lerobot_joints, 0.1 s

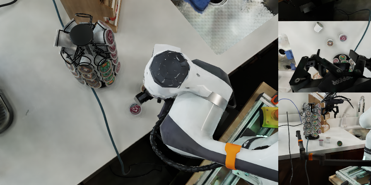R joints -2 -27 16 -146 0 124 27, 404 84 234, 8 -10 -99, 27 96 -7, 88. Camera 326 263 1029, 14 -17 -98, -77 -64 0
{"j1.pos": -1.9, "j2.pos": -27.1, "j3.pos": 16.1, "j4.pos": -146.4, "j5.pos": 0.3, "j6.pos": 123.9, "j7.pos": 27.4, "grip.pos": 100}

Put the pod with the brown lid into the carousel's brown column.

{"j1.pos": -2.6, "j2.pos": -23.7, "j3.pos": 15.4, "j4.pos": -144.7, "j5.pos": 1.4, "j6.pos": 123.1, "j7.pos": 27.8, "grip.pos": 82}
